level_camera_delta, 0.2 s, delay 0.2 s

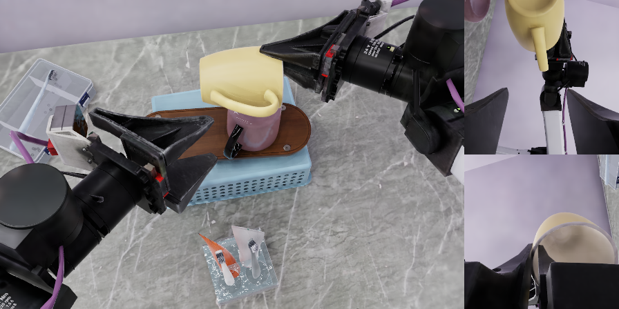R 52 413 313, -86 15 49, 2 97 -26, 7. L -37 415 189, 57 20 79, -2 -97 26, 66. Camera 743, 0 92 39, 100 0 0

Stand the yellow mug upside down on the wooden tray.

R501500501500500500493 L501499502499501500501
